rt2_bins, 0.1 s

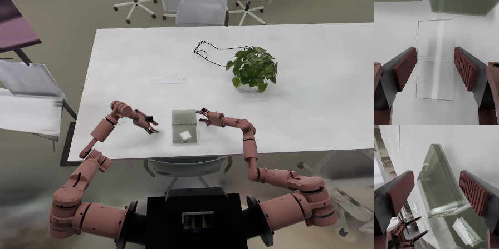R 615 -84 65, 53 64 -55, -43 -36 -83, 57. L 544 180 55, 8 -50 -86, -99 -11 -3, 48. Camera -112 32 1236, 49 -3 -87, -5 -100 1

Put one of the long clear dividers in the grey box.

0 128 128 128 128 128 128 76 124 106 132 124 128 132 120
